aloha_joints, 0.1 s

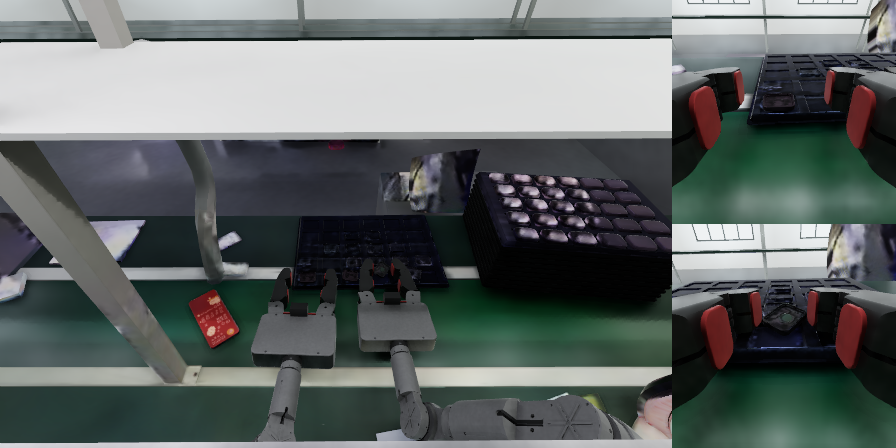R joints 132 -101 -53 29 -16 -66 -30, 765 -138 773, 98 0 -18, 0 -100 -1, 66. L joints -90 -106 156 -48 95 64 -114, 709 83 796, 97 -5 -24, -6 -100 -4, 106. Torso joints 582. Base. Camera 133 0 1529, 74 0 -68, 0 -100 -1
[-1.570, -1.849, 2.715, -0.833, 1.651, 1.111, -1.995, 1.00, 2.305, -1.767, -0.921, 0.503, -0.278, -1.149, -0.516, 0.62, 0.582, 0.000, 0.000, 0.000]

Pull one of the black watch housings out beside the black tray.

[-1.570, -1.849, 2.715, -0.833, 1.651, 1.111, -1.995, 1.00, 2.301, -1.775, -0.932, 0.473, -0.272, -1.130, -0.506, 0.71, 0.582, 0.000, 0.000, 0.000]
